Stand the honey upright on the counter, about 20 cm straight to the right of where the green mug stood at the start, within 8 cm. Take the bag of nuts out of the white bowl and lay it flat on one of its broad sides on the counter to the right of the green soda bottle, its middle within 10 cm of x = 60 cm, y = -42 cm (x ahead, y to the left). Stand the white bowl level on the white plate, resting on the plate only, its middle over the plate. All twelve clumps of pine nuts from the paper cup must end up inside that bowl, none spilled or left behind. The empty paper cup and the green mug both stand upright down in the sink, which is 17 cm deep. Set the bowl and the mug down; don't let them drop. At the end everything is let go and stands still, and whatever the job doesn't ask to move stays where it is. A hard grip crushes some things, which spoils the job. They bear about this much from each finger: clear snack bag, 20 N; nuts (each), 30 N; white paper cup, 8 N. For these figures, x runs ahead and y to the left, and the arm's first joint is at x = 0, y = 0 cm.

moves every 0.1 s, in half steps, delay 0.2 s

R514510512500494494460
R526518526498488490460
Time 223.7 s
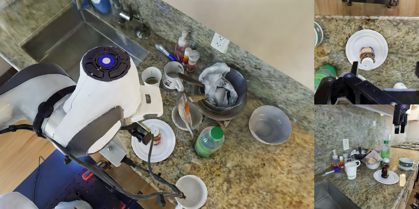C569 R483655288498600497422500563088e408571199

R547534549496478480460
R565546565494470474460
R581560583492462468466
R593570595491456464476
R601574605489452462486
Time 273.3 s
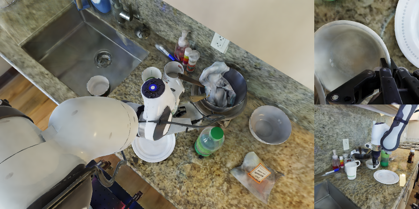C569 R521723319524597505405524483007e455580254

R496508496
R496508496
R488508490
R480508486
R472504480
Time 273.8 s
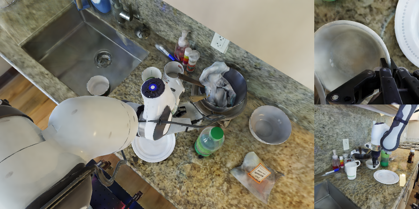C569 R521723319524597505404525483007e455580254

R466500476
R458478469
R451456463
R449446463
R452438465
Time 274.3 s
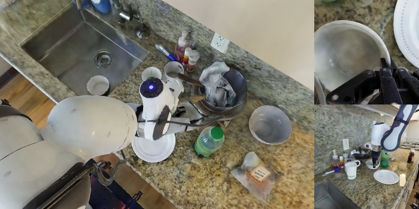C569 R520723318524597504405525483007e454579253

R464438477
R474444486
R478452490
R480460492
R482462492
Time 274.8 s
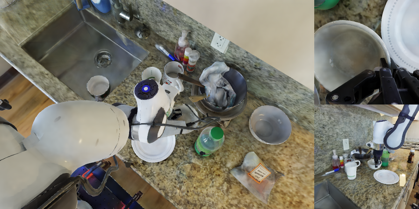C569 R516720315524597503404524483007e451576250

R482464494
R486462496
R492466500
R498474502
R502484502
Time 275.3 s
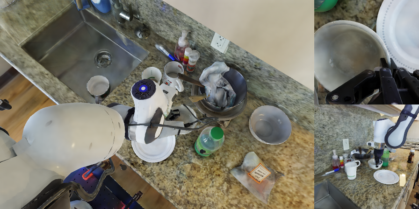C569 R514717314523597503404524484007e449575247

R504496500
R504504500
R504506502
R506506502
R506506502
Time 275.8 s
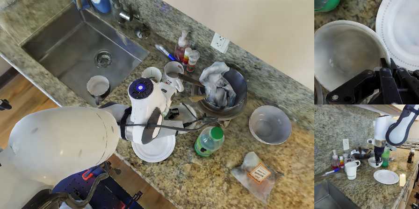C569 R513714314524597504404524484007e447573245

R506506502
R506506502
R504506504
R504506504
R504504506
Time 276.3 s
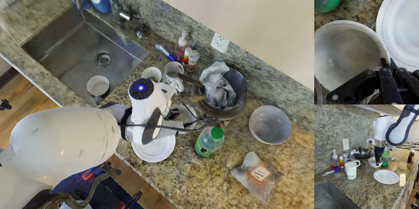C569 R513715314524597504404524483007e447573245

R504502506
R504500508
R504498506
R502498504
hold
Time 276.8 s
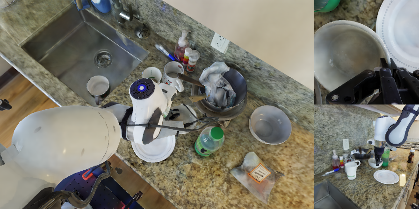C569 R514715314524597504404524483007e448574245

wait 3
R480500490500504500493
R460498479500510500493
R427496463500518500493
R401490449500524500493
R381482438502528498493
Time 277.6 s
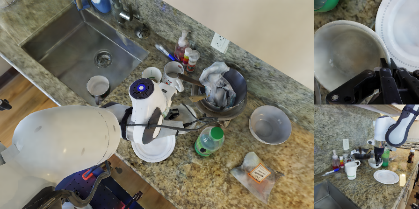C569 R512716313523597503404523486007e446573244

R373476430502532498493
R381478430500530498493
R391484432500528498493
R419494443498522496493
R443506453498518496493
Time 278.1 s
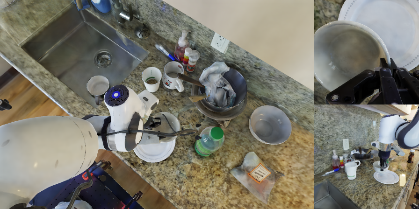C569 R492717305522597500403522501007e440570239

R467516464498512496493
R480524476498508496493
R488526484500506496493
R492532490500506498493
R496526490
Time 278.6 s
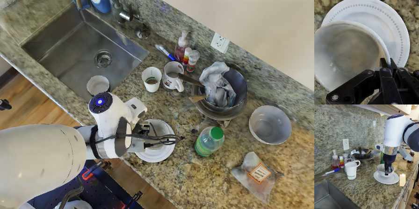C569 R485720301524597498403524506007e438569236

R500516492
R502510492
R500510492
R500510492500504498529
R500510492498504498529
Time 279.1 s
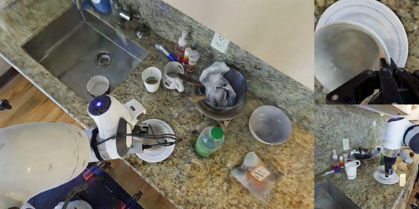C569 R485722300524597499403524507007e439570238

R500510492498504500527
R500508494498502500518
R500502498500500500508
hold
hold
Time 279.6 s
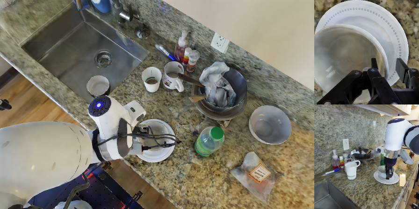C569 R485723299524597498403524508036e440570239

hold
hold
hold
hold
hold
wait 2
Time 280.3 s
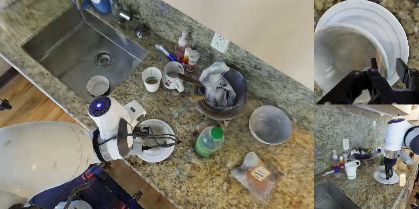C569 R485723300524597498403524508036e440570238

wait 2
R494474500
R488450500
R478412506494496498500
R466382508488490494500
R462398527476474486540
R465424548464460477540
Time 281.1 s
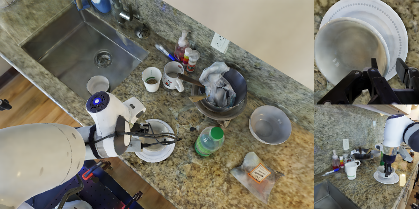C569 R484715302525597497404526508036e436568235

R475464562456454471540
R487494574450450469540
R495514584448450469530
R497526590446452469520
R497532596446452469510
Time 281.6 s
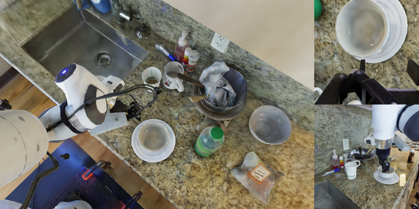C569 R479702312546588487413542475078e430568234

R497534598444452469500
R495532598444450469500
R495530598444450469500
R495530598444450469500
R493528598444452469500
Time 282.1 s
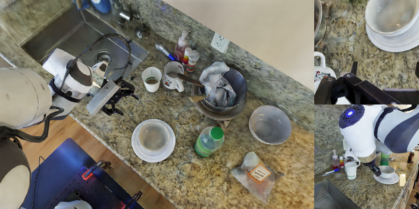C569 R478704329569570482437546438088e432575254

R493530596442452469500
R493534594442452469500
R499542590442452467500
R507550588444454467500
R519562580444456469500
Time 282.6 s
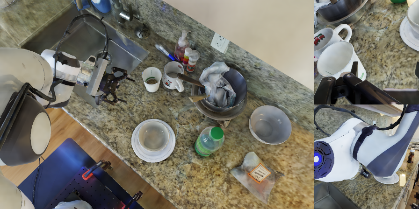C569 R478705346588547490472534410088e431586272

R531572574446458469500
R535570561452464473500
R533568550458470475500
R524554534466480482500
R514542522474486488500
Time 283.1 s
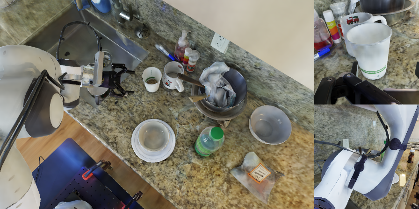C569 R483714360596529506503512401088e429597284

R504528512480494494500
R500520504486498496500
R498516500488500498500
R498516496490502498500
R500518494490502498500
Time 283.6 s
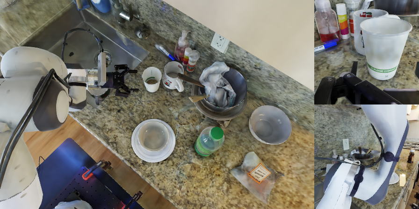C569 R484717363596524511510505401088e429603288

R500520492490502500500
R500520492492502500500
R500516494494502500500
R498508496
R498502498
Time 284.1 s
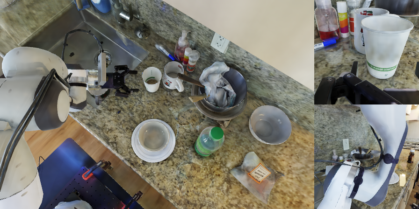C569 R485719363597524510510501401088e429604289

hold
R498498496
R498498496
R496498496
R498498498
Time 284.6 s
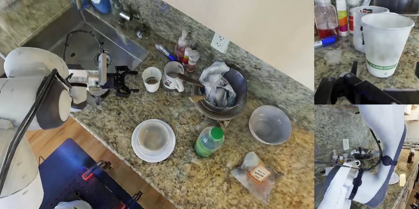C569 R485719363597524509509500400088e429605290

R498498498
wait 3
R514500498
R526504496
R540506499
R550510499
R554514503
